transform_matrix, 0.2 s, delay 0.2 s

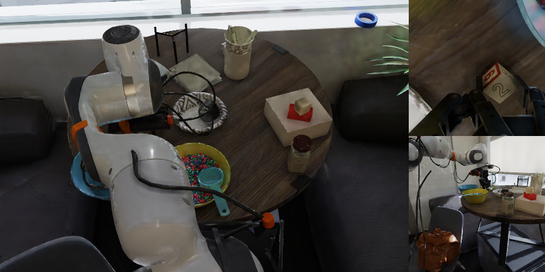R 769 -170 28, 10 -5 -99, 41 91 0, 42. Camera 144 -2 779, 55 -31 -78, -50 -87 -1
matrix: -0.904 0.414 0.103 0.769 0.412 0.910 -0.047 -0.170 -0.113 0.000 -0.994 0.028; gripper: 0.042

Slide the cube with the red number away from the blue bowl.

matrix: -0.948 0.300 0.110 0.765 0.298 0.954 -0.032 -0.189 -0.114 0.003 -0.993 0.022; gripper: 0.002
